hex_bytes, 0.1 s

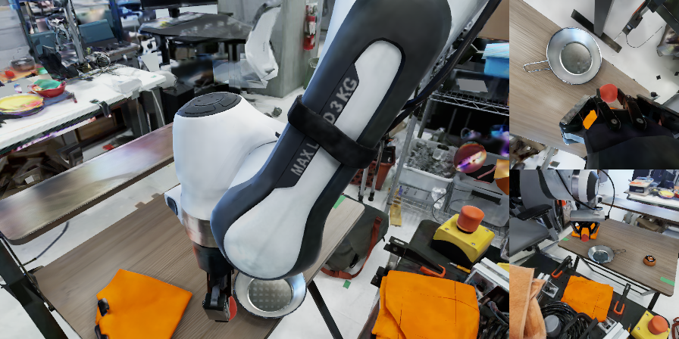R -50 487 331, -1 100 -2, -6 -2 -100, 42. Camera 562, 0 56 83, 100 0 0

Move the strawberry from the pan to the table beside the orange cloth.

7E180B8517FF8047B5FA2
